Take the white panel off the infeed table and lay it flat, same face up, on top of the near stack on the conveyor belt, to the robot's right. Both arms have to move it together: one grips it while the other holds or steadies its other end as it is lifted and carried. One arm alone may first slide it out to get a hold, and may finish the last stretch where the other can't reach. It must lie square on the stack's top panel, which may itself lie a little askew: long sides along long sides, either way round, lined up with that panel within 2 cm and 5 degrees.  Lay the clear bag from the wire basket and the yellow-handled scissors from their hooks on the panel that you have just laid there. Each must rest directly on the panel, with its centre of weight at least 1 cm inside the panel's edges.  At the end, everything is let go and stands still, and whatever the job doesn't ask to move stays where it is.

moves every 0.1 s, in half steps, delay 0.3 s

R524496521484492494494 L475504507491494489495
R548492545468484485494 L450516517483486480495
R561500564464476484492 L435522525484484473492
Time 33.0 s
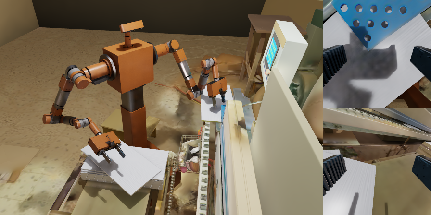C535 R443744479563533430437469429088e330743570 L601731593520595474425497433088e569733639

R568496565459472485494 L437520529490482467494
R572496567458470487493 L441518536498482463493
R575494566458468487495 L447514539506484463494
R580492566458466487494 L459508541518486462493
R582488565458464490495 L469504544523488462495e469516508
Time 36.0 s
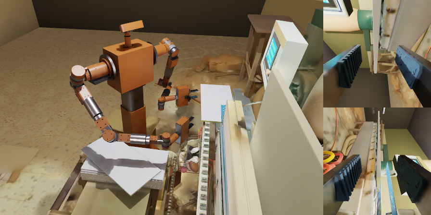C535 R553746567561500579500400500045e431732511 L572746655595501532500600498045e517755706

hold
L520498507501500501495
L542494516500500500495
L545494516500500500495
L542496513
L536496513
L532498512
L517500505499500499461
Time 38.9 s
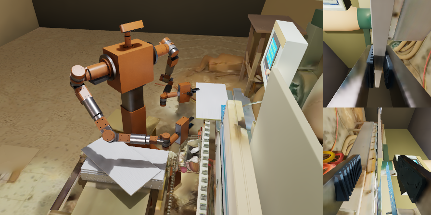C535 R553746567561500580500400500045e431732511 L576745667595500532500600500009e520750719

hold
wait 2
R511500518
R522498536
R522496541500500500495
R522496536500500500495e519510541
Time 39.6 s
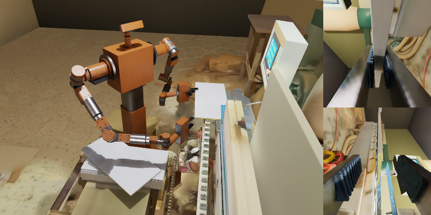C535 R553746567561500579500400500045e431732512 L575745668595500532500600500009e518750720

R520496531500500500495e520510544
R520494531
R517498526
R517500523
R509500514500500500461
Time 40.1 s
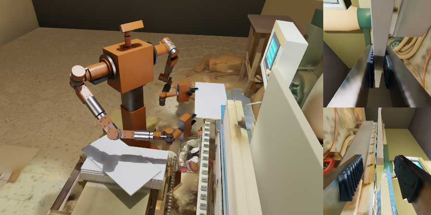C535 R559745576561500579500400500040e436733519 L575745668595500532500600500009e518750720

R502498504500498500461
R500500500500498500471
R501500501500500500484e501504508
R500500500500500500492e498506509
R500500500501500499492
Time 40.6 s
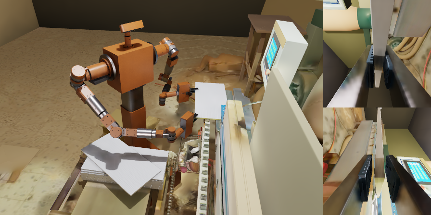C535 R561745580561500580500400500013e439732522 L575745668595500532500600500009e518750720

R500500500500500500492
hold
hold
hold
hold
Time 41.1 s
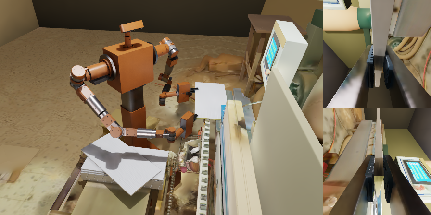C535 R561745580561500580500400500009e439732523 L575745668595500532500600500009e518750720

R486488498500504500492 L494490495500502500492
R473478495 L490478491500504500492
R453484490500508500492 L481482486500508500492
R441488485499512499492 L475488483500512500492
R424498480500514500492 L470494476500514500492e458492514
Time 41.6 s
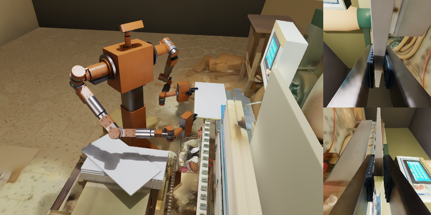C535 R560744579562500579501400500009e435734522 L574744668595501531499600500009e517750721

R415498481499516499492e387544486 L467496471500516500492e448490513
R405502477500518500492e373542492 L467498468500518500492
R397502478499522499492 L466496460500520500492
R395506477500522500492 L466498454500522500492e462490512
R391502478500522500492 L466498451500524500492e453486517
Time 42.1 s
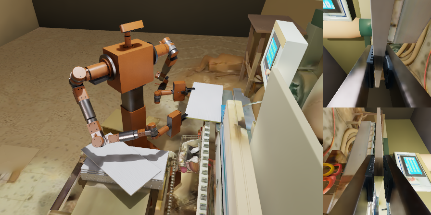C535 R541741575572500570501400500009e410744515 L567741661598501519499600500009e509748723

R390504480500524500492 L463502451499524501492
R390504483499524499492e355512545 L464502447500524500492
R393508482499526501492e357506565 L464502441500524500492e466490508
R391506484500526500492 L464502438500526500492e457486510
R390506485500526500492 L464502438500526500492
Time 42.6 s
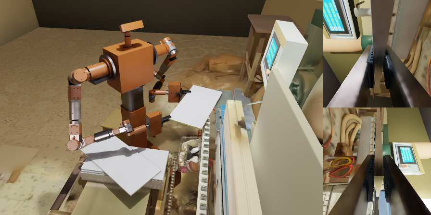C535 R514741570585500553500400499009e374749517 L557741648600501496499600501009e502746725

R392508487499528501492e358470593 L465502431500526500492
R390502488499530501492e361456599 L464500423500530500492e480496498
R389504492501530501492 L464498420500530500492e475494502
R388500497501532501492 L461500417500532500492
R390504501500534503492e388414566 L461498409500534500492
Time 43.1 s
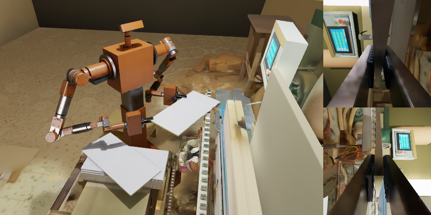C535 R485741565596500529500400500009e336744536 L548741629596500470500600500009e499746725

R391500505501538501492 L459496402500536500492e498508485
R397502505499538501492 L459496399500538500492e492506485
R408506517500534503492 L462498405500534500492
R412504518500536503492e458444559 L459502402497536500492
R422508522500536500492e473458572 L459502402499538499492
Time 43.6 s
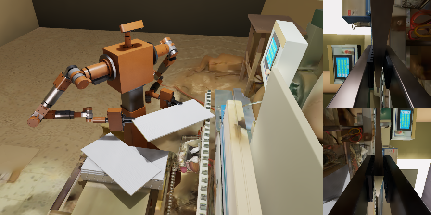C535 R456741563600499495499400499009e308725554 L537741603581501441500600501009e498747722

R431510524501536501492 L459504402500538500492e504514469
R438514525500538503492 L459508402500536500492e498512466
R445516526501536501492 L461514409500534500492
R455520527500536500492 L455516406497536500492
R459524528500536500492e529492612 L453520405497536500492e533520441
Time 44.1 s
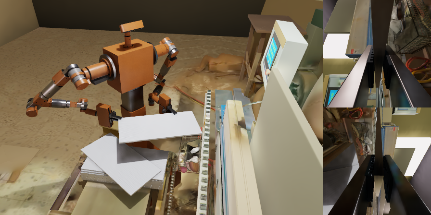C535 R435743567592500461500400499009e299713571 L524742576554501416500600501009e504752713

R465530528500536500492e538490617 L451526408500536500492e528518442
R472534526501536501492 L454530414500532500492
R480536525500534503492 L451532417497532500492
R484540524499534501492 L448536420497534500492
R489542522500532500492e573512583 L449538425500532500492e556504422
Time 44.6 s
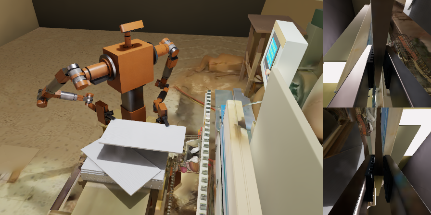C535 R423749573573500432499400499009e307711596 L510749551522501402500600501009e513757699

R494542519501530499492e575510578 L449538431500530500492e553498419
R494542516500528500492 L454538438500526500492
R499538513500524500492 L460536446500522500492
R502532510500520500492 L465530455500520500492
R503530508500516500492 L469526462500516500492
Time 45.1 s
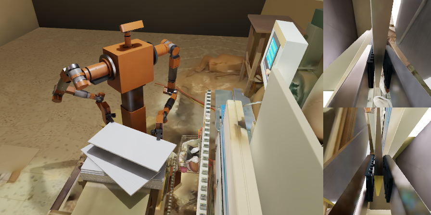C535 R418760578549500413500400500009e324715616 L495760531492501400501600501009e530758678

R502516504500508500492 L483512480497508500492e512492465
L498500493e494500498
hold
hold
hold
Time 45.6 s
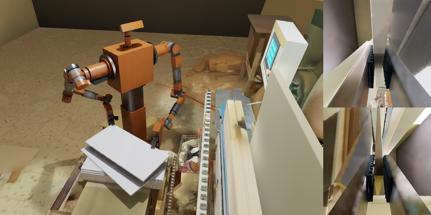C535 R418767580536500407500400500009e336720623 L487767522478500402501600500009e542754662

hold
R503506500503502497492 L499506499505502497492
R503514500507502495492 L500512497508502494492
R504516498507500495492 L501514496507500495492
R504518498507500495492 L501518496507500495492e461510516
R501516499505502497492 L500516497507500495492e463510515
R500512500503500497492 L504514498
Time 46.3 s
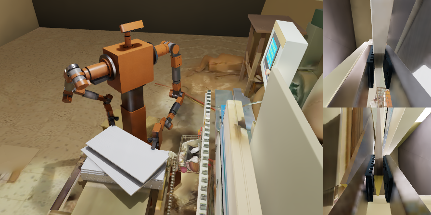C535 R419769580535502407497400496009e337720623 L487769522477505403504600504009e540755663

R501512499 L500512500
R501514499e510498509 L500514500e497500500
R500508500e508494512 L500508500501502499514e492502503
L500504500501500501510
L501502499500500500515
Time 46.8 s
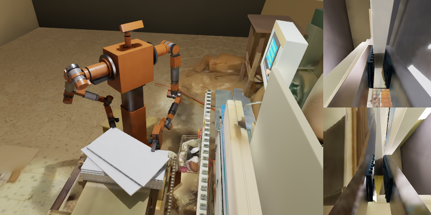C535 R419773580535504407494400493009e338722622 L488773521478508403507600507009e535756665

L500504500501500499508
L504502514
L507498528
L510500541
L511498547
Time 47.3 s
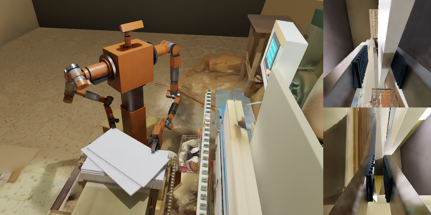C535 R419774580535505407495400493009e339721623 L488772521477508403506600507028e534757665

R500504500 L501502541503498500472
R501508501497502503492 L493504529506496502472
R501514501493500505492 L483508525509494502482
R501518501493500505492 L470512527509494502494e402506544
R501518499495500506492 L474518523507494504500
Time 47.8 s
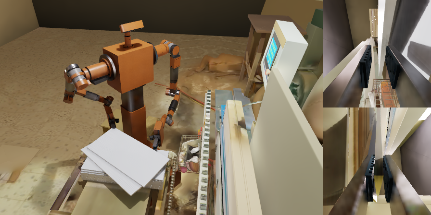C535 R419775580535504407495400493009e339721623 L489771531478509403506599508012e531758676

R503514500496500504492 L477524520507494504500
R500510500496500502492 L484526512506496500500
R500508500496500502492 L490526505504496501500
R500506500 L496516502
L497506503
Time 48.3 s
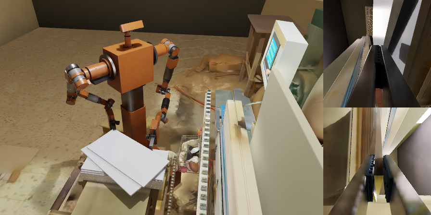C535 R419778580535501406499400499009e343724623 L483775536483515403503599515000e513759685

hold
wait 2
R500502500 L494508495
R500506500 L491510489
R500504500500504500492 L488506484501504499500
R500502500501508499492 L483502480500508500500
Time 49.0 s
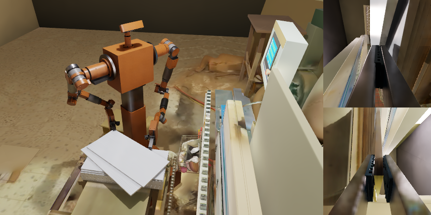C535 R419779580535500406500400500009e345725623 L483778536485516403502599516000e510759685

R500502500501508499492 L483500477500510500500
R500500500500508500492 L483500477501510499500
R500500500500508500492 L488498481499508499500
R500502500500506500492 L488500484499506499500e528500474
R501504501500504500514 L494500492
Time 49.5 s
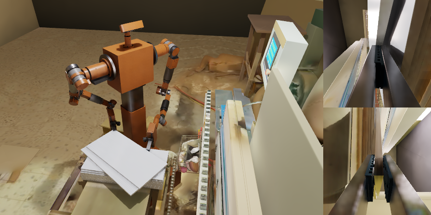C535 R419780580530500405500400501009e348726624 L479779532479517404504599517000e514759679

R500506500501502499505
R500506500501500501518
R500504500500500500515
R506502502500494500509
R512502505500488500500
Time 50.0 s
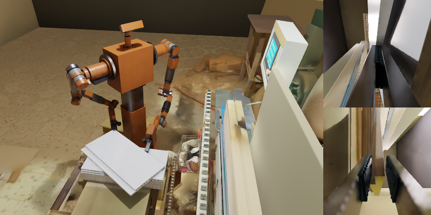C535 R419780580526499403499400501020e351726625 L477779529476517404505599516000e517759675

R520502510500474500500
R532500515500462500500
R531500517501462501500
R529500515500462500500
R512500508499480501468
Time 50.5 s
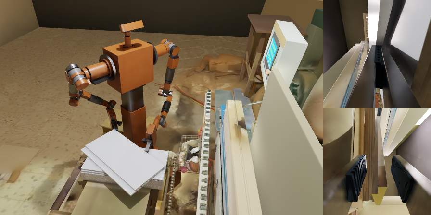C535 R424780582540499408499400500032e346727622 L477779529476517404505599516000e517759675

R499500501499496501468
R500500500500500500478
R500502500500500500490
hold
hold
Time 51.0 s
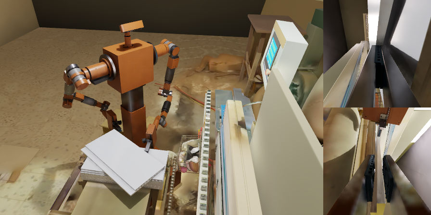C535 R428780584557499418500400501005e337727616 L477779529476517404505599516000e517759675

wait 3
R494500495
R488500489
R485500484 L493500493
R482500481e482488500 L486500485
R480500480e480486498 L482500481
R477502477 L479500479
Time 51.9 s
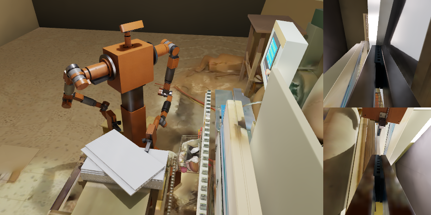C535 R427780583557499418499400501000e336727615 L477779529476517404505599516000e517759674

R480502480 L482500481
R483500483 L485498484
R487500488 L489500488
R491500492 L494500492
R496500496 L496500496
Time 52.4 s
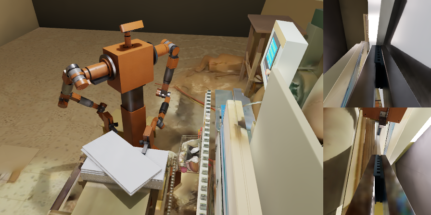C535 R422780578558499418499400501000e331725614 L472779524476517404504599516000e513759670

hold
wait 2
R515466508501490499514 L527488521499498507514
R529434515503480500506 L552474541498494514506
R545428516503466500500 L575476551494486524500
R556434515503452500500 L588484557492480536500
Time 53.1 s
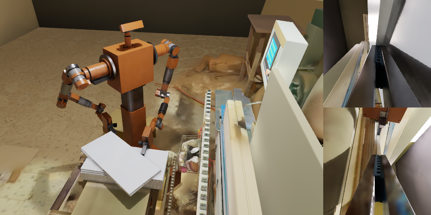C535 R421779576559499419499400500003e328724611 L471778524476516404504599516002e513759670

R563440508499446501506 L589492560490478539508
R562444502497446503506 L584496559487478539508
R568450493495446506505 L580498558485476541506
R571454486492446506500 L575502554484476542500
R579468468489448509505 L570506551484478542500
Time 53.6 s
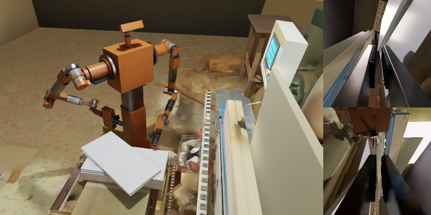C535 R436762581586502449501400498007e312718598 L493772537490503401472596505009e529758682

R588478455487448512500 L568508550484478542500e484498536
R595490435487458515500 L567506548483478544500e471500536
R597506421487468518500 L566508546483478544500
R596514416493480517506 L565508541483480544506
R594524412497486519506 L561508540484480545506
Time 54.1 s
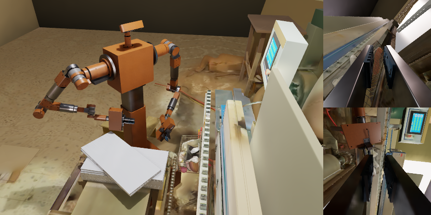C535 R458754575599511497511401508014e310725575 L514772551514487402437575481013e534757691

R594520412501494520505e632586484 L560508537487480545500e465500525
R598520413506498521500e648580493 L560510537486480546500e463500526
R600514415511502523500 L557508535486480546500
R601512419512502529500 L556508531489480546500
R607504418512506535506 L554506529490478547505
